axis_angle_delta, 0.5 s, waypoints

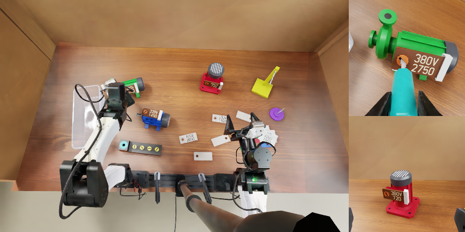R 242 -223 224, 99 15 3, 16 -99 -7, 95. L 350 285 152, 68 23 -70, 48 -86 19, 22. Camera -37 23 930, 36 2 -93, 4 -100 -1

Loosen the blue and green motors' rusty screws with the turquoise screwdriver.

right position: 0.0 0.0 0.0; rotation: 0.17 -0.71 -0.68 0.1
left position: 0.1 0.2 0.1; rotation: -0.68 -0.22 0.70 39.7; gripper: 0.0
